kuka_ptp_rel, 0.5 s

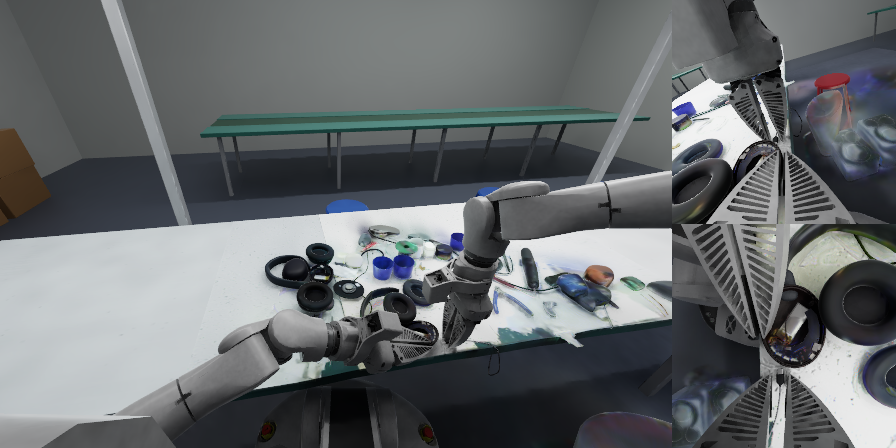R joints 12 -61 -119 -119 15 -46 57, 184 -240 16, 1 0 -100, 99 16 1, 19. L joints 78 36 44 -117 -2 20 -32, 150 -166 33, 27 -85 -44, -95 -16 -27, 4. Base. Camera -237 26 578, 86 1 -51, 2 -100 0

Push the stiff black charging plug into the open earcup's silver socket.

R: PTP_REL {A1 0.00, A2 0.00, A3 0.00, A4 0.14, A5 0.00, A6 0.00, A7 0.00}
R: GRIP(3.8)
L: GRIP(0.0)
